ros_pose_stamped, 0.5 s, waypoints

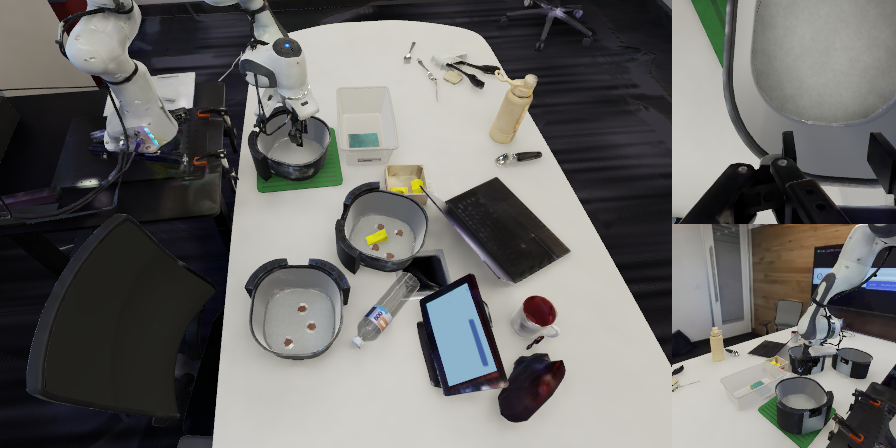R 459 -70 177, 4 10 -99, 37 92 10, 51. Camera 443 -1034 1120, 7 55 -83, 99 -13 0
pose: {position: {x: 0.4595, y: -0.0697, z: 0.1766}, orientation: {x: 0.189, y: 0.981, z: 0.051, w: 0.009}}
gripper: {position: 0.0513}

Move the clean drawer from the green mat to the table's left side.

pose: {position: {x: 0.3676, y: -0.1115, z: 0.1728}, orientation: {x: 0.235, y: 0.969, z: 0.077, w: 0.019}}
gripper: {position: 0.0467}
